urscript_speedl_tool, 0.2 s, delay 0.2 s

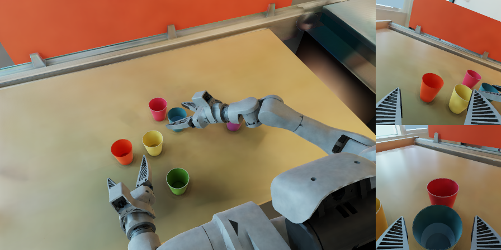R -51 828 667, -75 53 39, 46 0 89, 119. L -190 733 371, -32 37 87, 84 -31 44, 119. Camera 903, 0 80 60, 100 0 0

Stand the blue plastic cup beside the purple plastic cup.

speedl(in_tool([0.000, 0.000, 0.000, 0.00, 0.00, 0.00]), a=5) # right
rq_move(6) # right
speedl(in_tool([0.000, 0.000, 0.000, 0.00, 0.00, 0.00]), a=5) # left
rq_move(2) # left
